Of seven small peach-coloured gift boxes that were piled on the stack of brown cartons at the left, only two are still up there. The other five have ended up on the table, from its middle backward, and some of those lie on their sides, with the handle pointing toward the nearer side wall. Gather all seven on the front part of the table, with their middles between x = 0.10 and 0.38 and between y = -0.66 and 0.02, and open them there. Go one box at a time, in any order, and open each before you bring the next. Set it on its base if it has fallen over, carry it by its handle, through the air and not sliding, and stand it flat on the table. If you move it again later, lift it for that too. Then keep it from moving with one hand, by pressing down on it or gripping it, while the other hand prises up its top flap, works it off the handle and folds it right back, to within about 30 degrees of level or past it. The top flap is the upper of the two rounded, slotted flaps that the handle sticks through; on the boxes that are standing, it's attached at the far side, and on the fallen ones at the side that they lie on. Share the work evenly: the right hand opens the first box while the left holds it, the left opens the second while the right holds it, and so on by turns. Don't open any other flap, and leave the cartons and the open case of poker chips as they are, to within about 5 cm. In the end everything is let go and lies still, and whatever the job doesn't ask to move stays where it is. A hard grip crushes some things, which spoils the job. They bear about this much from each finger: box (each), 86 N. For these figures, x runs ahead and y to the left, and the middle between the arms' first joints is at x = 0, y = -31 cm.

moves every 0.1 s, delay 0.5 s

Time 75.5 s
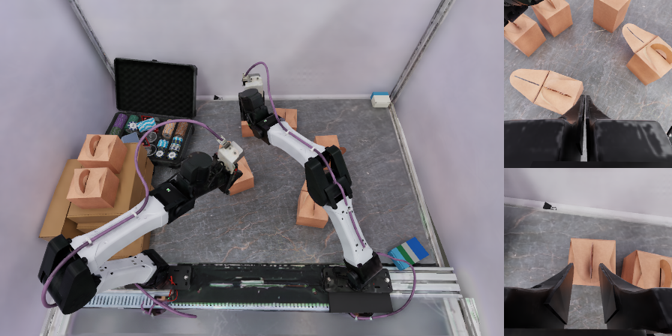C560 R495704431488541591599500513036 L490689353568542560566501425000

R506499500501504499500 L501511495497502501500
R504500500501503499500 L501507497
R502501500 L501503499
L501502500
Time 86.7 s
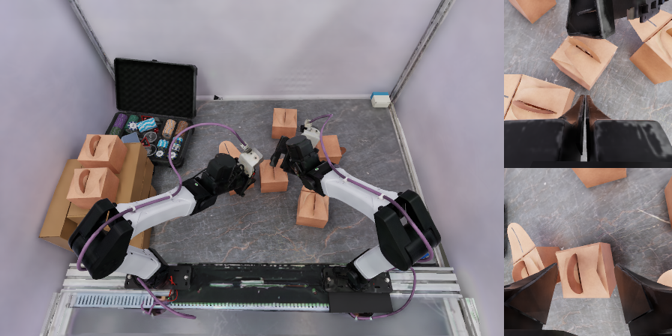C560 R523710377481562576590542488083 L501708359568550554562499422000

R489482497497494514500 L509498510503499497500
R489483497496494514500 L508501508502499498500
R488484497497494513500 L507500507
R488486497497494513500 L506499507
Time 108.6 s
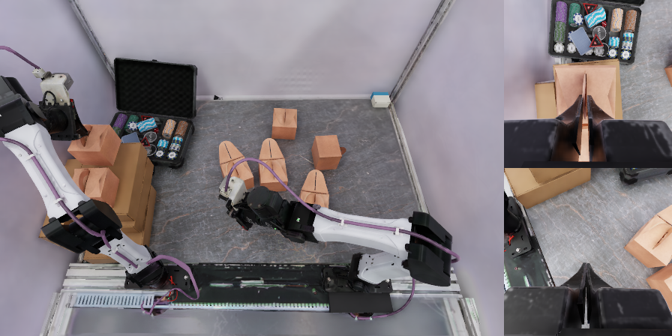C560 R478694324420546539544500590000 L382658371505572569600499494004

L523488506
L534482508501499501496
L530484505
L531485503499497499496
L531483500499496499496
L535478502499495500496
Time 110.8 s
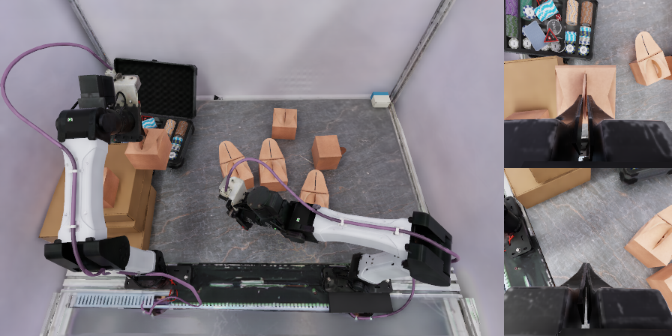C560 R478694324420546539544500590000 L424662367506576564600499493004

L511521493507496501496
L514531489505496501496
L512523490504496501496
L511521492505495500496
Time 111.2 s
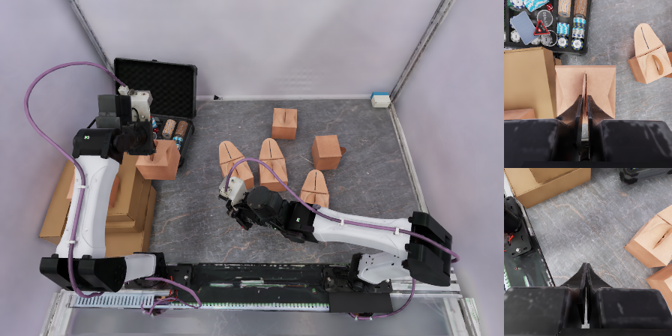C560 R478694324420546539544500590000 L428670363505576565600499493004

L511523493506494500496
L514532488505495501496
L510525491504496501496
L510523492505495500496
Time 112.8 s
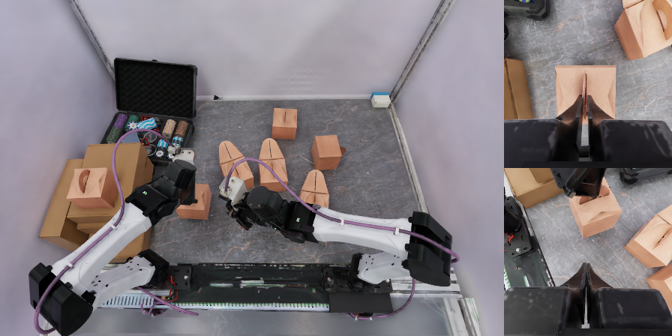C560 R478694324420546539544500590000 L449704344504575566600501492004

L495505504504497501496
L494505503503497502496
L494505501503497502522
L493505501502497502522
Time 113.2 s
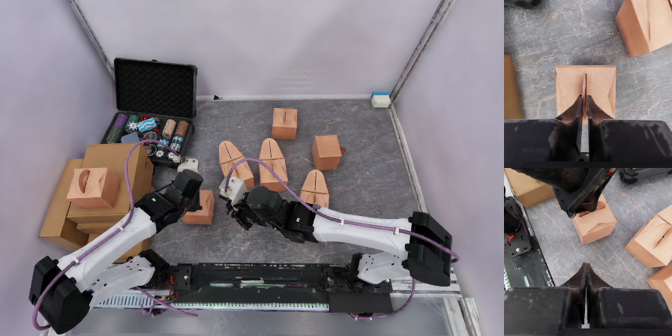C560 R478694324420546539544500590000 L450712343503575567600500495004

L493505501502497503520
L493505499501498503500
L495503499
L497502499
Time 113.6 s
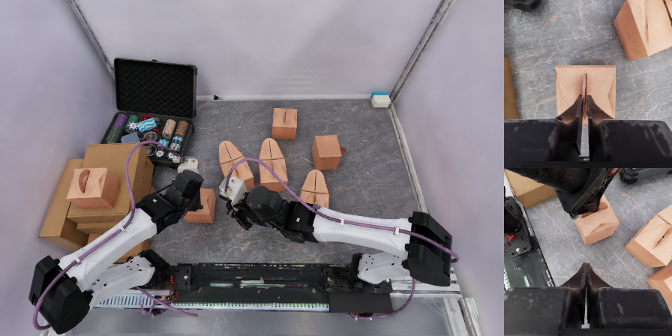C560 R478694324420546539544500590000 L451712344504573568600499496004

hold
L500497500500500496527
L500493500499500493527
R497502502 L499488501498499486532
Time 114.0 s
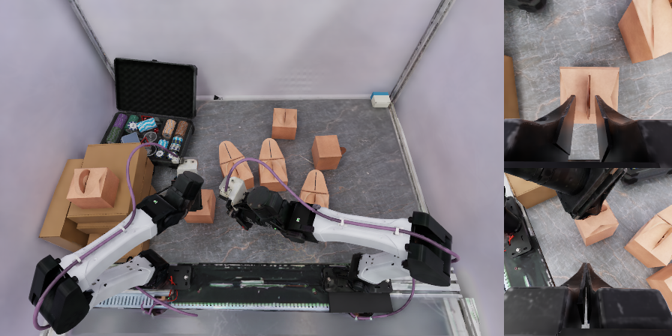C560 R478694324420546539544500590000 L449713345501572569600501498025

R493505504 L499485501496499480513
R484512508 L500486501494499476516
R477516512 L503486500494501474508
R469518516 L507488499494503473513
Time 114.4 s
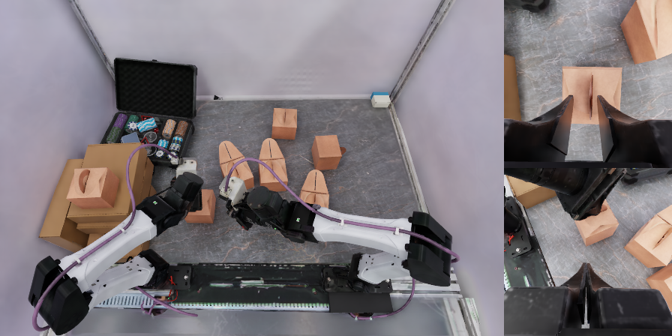C560 R478694324420546539544500590000 L449713345500571570600501499041

R465513519501501504500 L510488498494505474508
R466503518502501506500 L512489498496506477506
R469498516503500506500 L513489498496506479507
R473496515503500506500 L513489498497506480506
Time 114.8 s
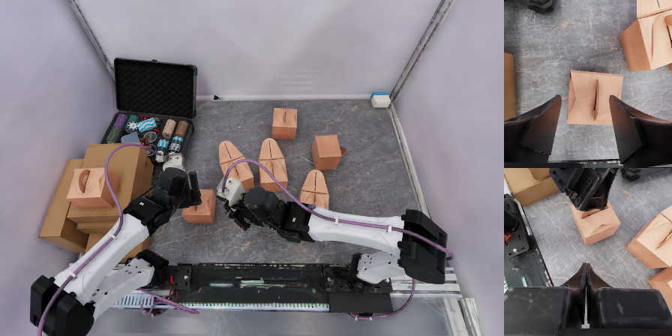C560 R475700325422549538544500590000 L444709347507571570598483507070

R476496514503500506500 L511488499498505481505
R480498513502500505500 L510489499499505483500
R487494511502500504500 L511490499499505487500
R488492511502501504500 L511492499499505486500
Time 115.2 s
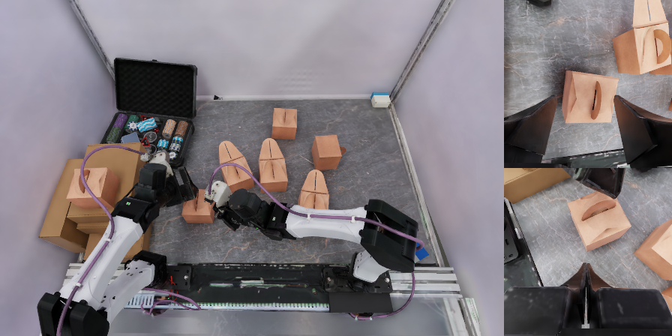C560 R468708328423552537543500590000 L443708347518571568594466511078

R489491511502501504500 L511494499499505486500
R488493511502501504500 L509495500499504485500
R489496510502501503500 L509498500499504484500
R491496510502501502500 L510499499499504486500
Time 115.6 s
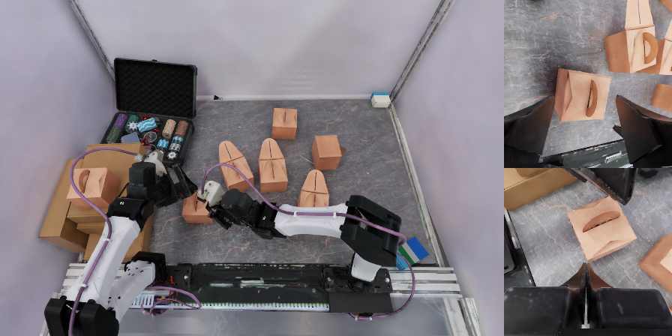C560 R463712330422550537543500590000 L443707347526570566588455513083

R491494510502501503500 L510501499499504485500
R491493510502501503500 L511501499499504485500
R493492509502501503500 L510500499500504487500
R494491509502501503500 L509498499500504490500
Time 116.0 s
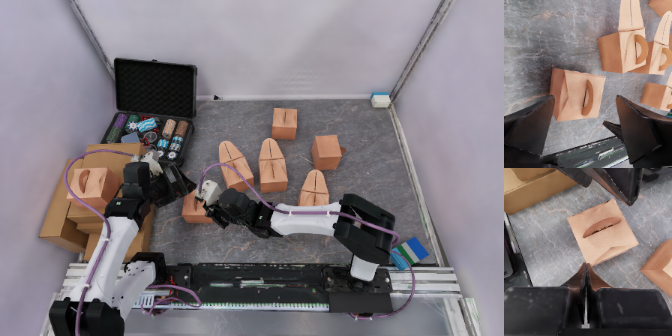C560 R460713331421549537543501590000 L443706348533567566583446514083

R496490508502501503500 L509495499501505493500
R496489508502501503500 L508494499501505494500
R496490508 L507495499500504495500
R497491508 L507496499500504495500
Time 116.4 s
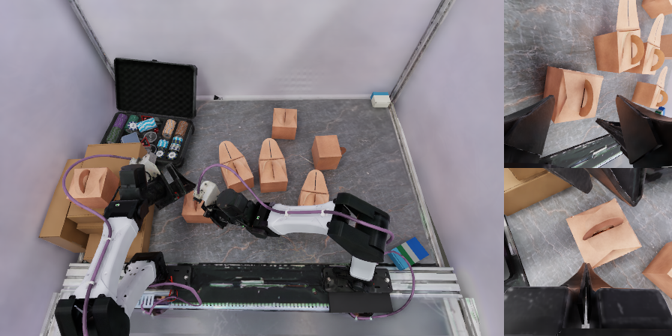C560 R459715331421549537543501590000 L443707348537565566578439516083

R497491507 L506496499500504496500
R498494505 L505496500500503497500
R499497502 L503497500501502498500
L502497501
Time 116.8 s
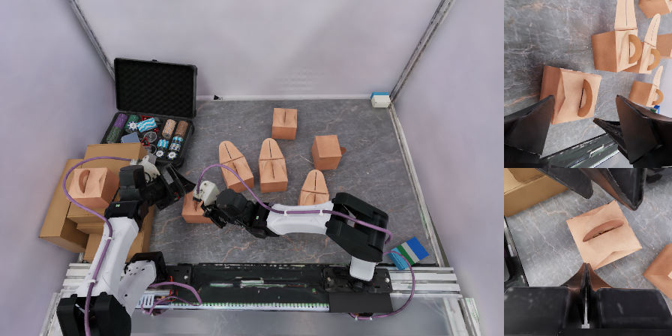C560 R458714332421548538543501590000 L444708348540564566576437515083

L501497501
L500498501
hold
hold
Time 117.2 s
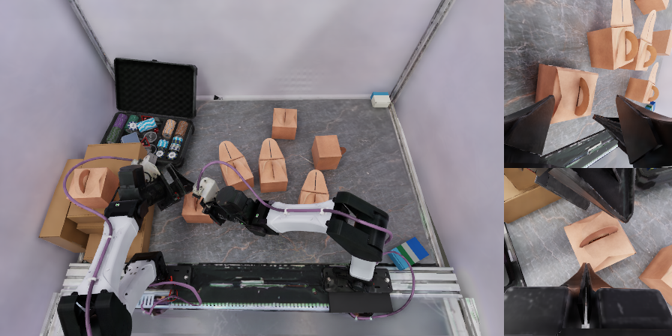C560 R457712334420546539544501590000 L445707347544563564574434514083

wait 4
R501504501 L502499500501501500500
R501507502501501500500 L504500499502502501500
R502511502 L505502499
R503514502 L505505499
R505517501501502500500 L504508498
R507518500 L502511498499501501500
R508520500 L500514497
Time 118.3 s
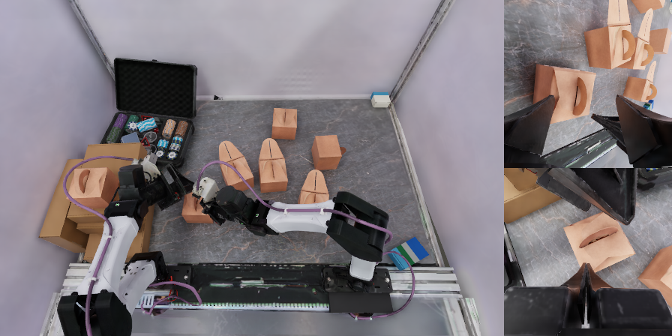C560 R457712334420546539544500590000 L446707347545562564573433513083

R508520499 L500514497
R508519499 L500515497
R509517499 L500513496
R508514500 L500512497
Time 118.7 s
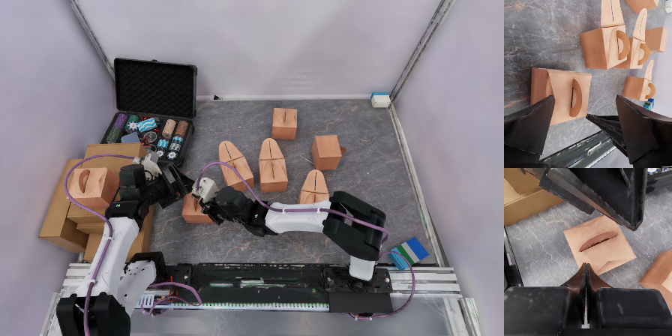C560 R456713334419543539544500590000 L447706348547559565574433508083

R508513500500502498500 L500511496
R508513499500502497500 L500511496
R509513499499502497500 L500511496
R508512499499502497500 L500510496
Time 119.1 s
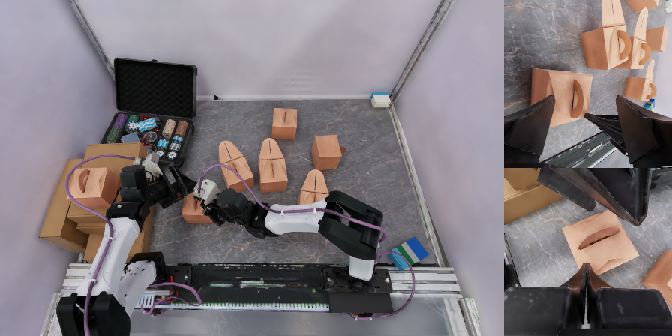C560 R456716334419543540544500590000 L447707348547559566574433508083

R508512500499501496500 L499507498
R507512498499501496500 L499504499
R507512498498501495500 L499502500
R507512498498501495500
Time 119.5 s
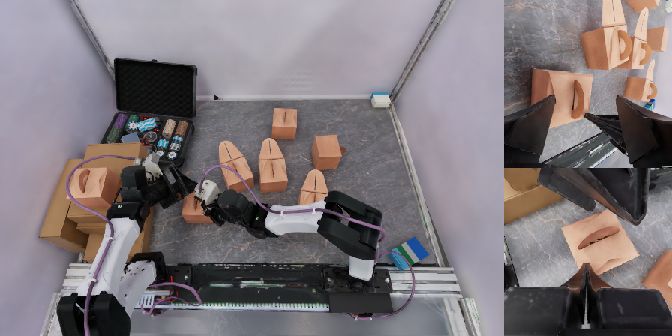C560 R456716334419542540544500590000 L447707348547559566574433508083

R507512499498501495500
R507512498498500495500
R506512498498500495500
R506511497498500496500
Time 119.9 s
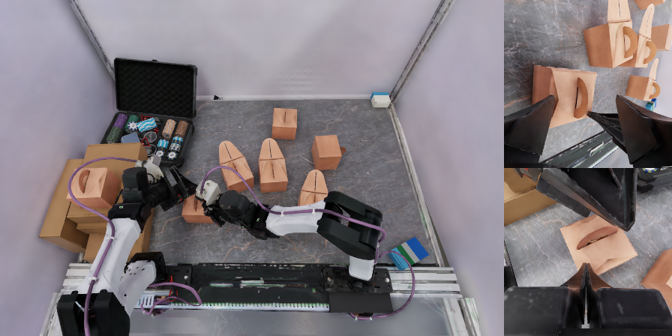C560 R457716335418540541545500589000 L447709347546561564574433510083

R505510497498500496500
R505510498498500496500
R505510498498500496500
R505509498498500496500
R505509497498500496500
R504509498498500497500
R503509498499500497500
R503509498499500497500
R503509498499499497500
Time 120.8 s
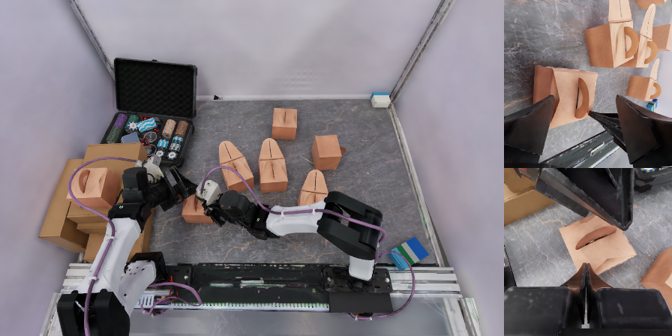C560 R457716335419540542545499589000 L447709347546561564574434510083

R503509499499500497500
R503509499
R503509498498500497500
R503509499
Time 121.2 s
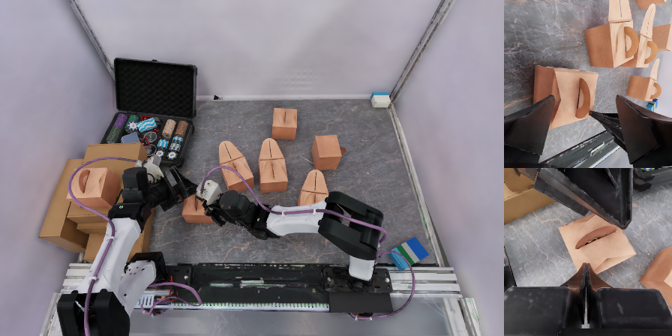C560 R457716335419541542546499589000 L447709347546561564574434510083

R503509499
R503509498499500497500 L501502500
R503509498 L501504500
R502510499 L502508500
R501510499 L503511500500500501500
R499511499499500497500 L506510501
R498511500 L508506503
R498511499 L510502503
R498511500 L510500503
R498511499 L510494503499497499500
R498511498498499498500 L511488503498498498500
R499510498498499498500 L512479506498498497500
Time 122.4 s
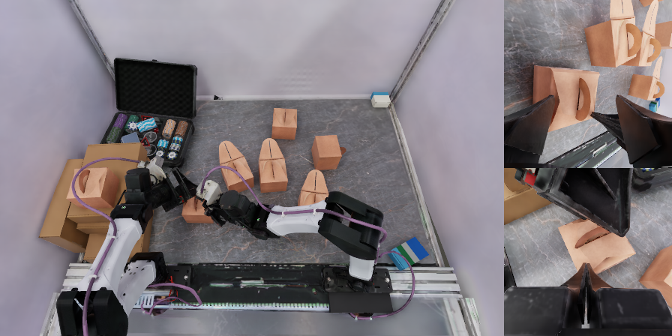C560 R457716335419541542546499589000 L448711347547561564575435508083

R500510497498498498500 L513471510498499496500
R501510497498498498500 L511467522498499496500
R502509497498498498500 L507468533499499496500
R502509496498498498500 L503478529499498497500
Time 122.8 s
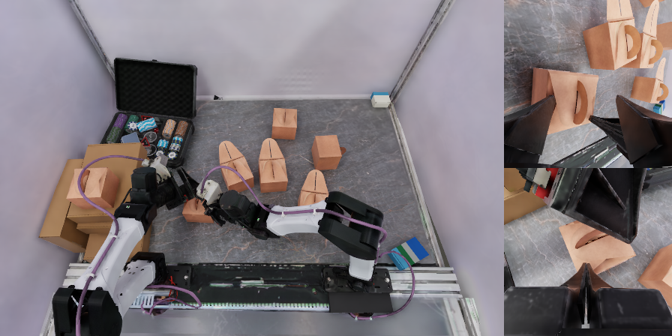C560 R458716335420541543547499588000 L451711348544562565578438507084

R501509495498498498500 L502494529499499497500
R501509495498498498500 L503504531500499497500
R501509495498498498500 L502504532502499497500
R502509496498498498500 L502508533504499497500
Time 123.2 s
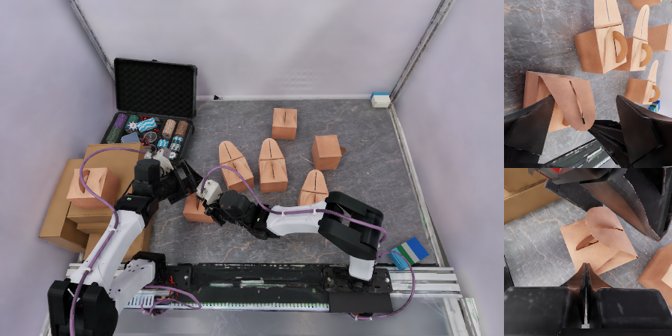C560 R458716336420541543547499588000 L454704354545562564577437507084

R502509496498498498500 L501509532507499496500
R502500496498498498500 L499492525508499496500
R503491495498498498500 L496478514506499497500
R503474494498498499500 L494461504505500497500
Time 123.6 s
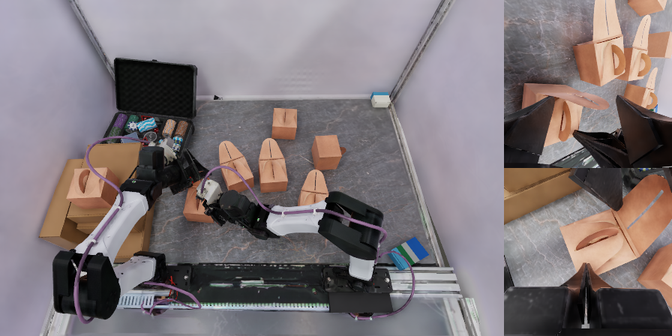C560 R458716336420541543547499588000 L454708360544566560577438511084

R502458495 L494448501505500497500
R497454497500498503500 L495456499504501498500
R491453500501498507500 L498472496
R482446503504498513500 L500490493
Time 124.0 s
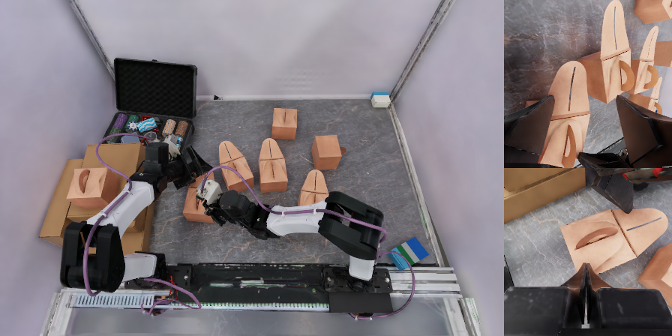C560 R458716335420542543547498588000 L454713367544565562577437512084

R472432507506498520500 L500496494497501499500
R466425509508498524500 L500494496
R463421511509498526500 L500493498
R462422511509498527500 L500492500
